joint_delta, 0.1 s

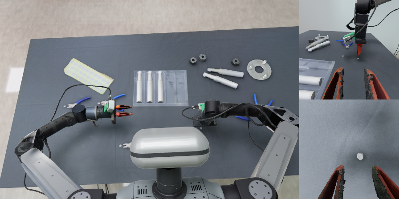R joints 17 135 -55 -26 -85 82, 339 -220 53, 1 1 -100, -2 -100 -1, 31. L joints -10 130 -86 -89 47 122, 399 128 179, -3 -100 0, -100 3 -1, 22. Camera 28 43 1165, 39 -1 -92, -7 -100 -2

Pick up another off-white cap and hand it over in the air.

R494495495496503496501 L500500500500500500501
